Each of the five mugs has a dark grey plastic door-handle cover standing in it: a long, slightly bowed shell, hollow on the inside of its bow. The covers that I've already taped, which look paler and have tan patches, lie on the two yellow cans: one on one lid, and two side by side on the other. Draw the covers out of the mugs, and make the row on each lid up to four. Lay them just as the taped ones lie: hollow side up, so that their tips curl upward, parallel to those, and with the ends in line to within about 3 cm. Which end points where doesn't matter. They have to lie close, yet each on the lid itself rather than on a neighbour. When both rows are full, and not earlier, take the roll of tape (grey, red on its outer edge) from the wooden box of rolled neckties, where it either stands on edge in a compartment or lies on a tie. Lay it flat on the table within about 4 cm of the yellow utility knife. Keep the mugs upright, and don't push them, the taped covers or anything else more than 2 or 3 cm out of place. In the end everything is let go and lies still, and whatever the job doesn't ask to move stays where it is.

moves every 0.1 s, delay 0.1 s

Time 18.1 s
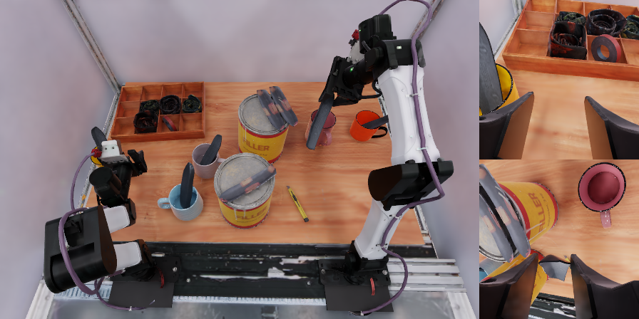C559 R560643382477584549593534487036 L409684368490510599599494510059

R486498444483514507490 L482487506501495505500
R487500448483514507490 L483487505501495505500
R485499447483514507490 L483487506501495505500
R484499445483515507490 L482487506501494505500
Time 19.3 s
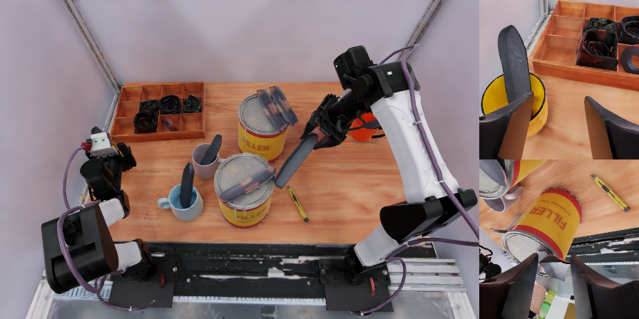C559 R542645347471593522577536447036 L398681370477513596597500523059

R478507456481517503490 L476491506498493505500
R481508460482516502490 L478493506498493505500
R481508459482516501490 L477493505498493504500
R484507462482516501490 L477492505498493504500
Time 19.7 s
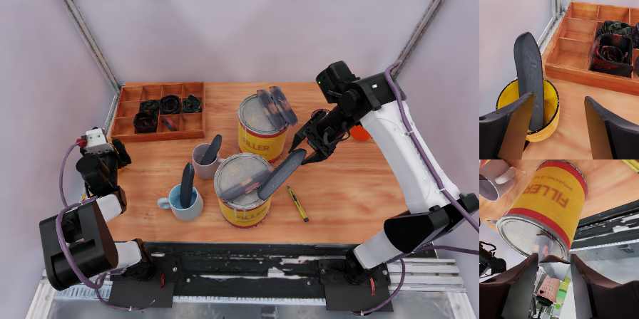C559 R534647338469594512569531435036 L393680371472514595596502528059

R485507463483515500490 L477492505498493504500
R491505470486513499490 L481492504499495504500
R494504474487512498490 L484493504499496504500
R496504476488511498490 L485493503499496504500
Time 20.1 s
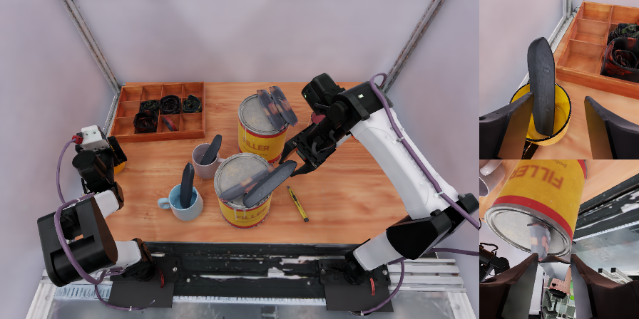C559 R528649331469595504562524426036 L389680372467516593594504533059

R497504475488509498490 L485492504500496504500
R498504476489508498490 L486490504500496504500
R500503478490507498490 L486491504500496504500
R501502478491507497490 L487490504500497504500
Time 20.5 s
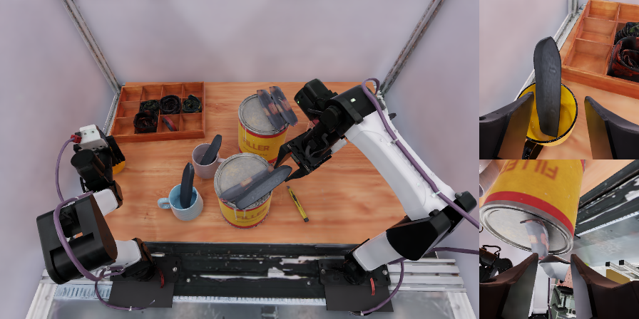C559 R525650328469595500558519420036 L387680372465517592593505535059

R501502478491507497490 L487490504500497504500
R501502478491506497490 L488491503500497504500
R503502480492506497490 L489492503500497503500
R505501482493505497490 L490492503501498503500
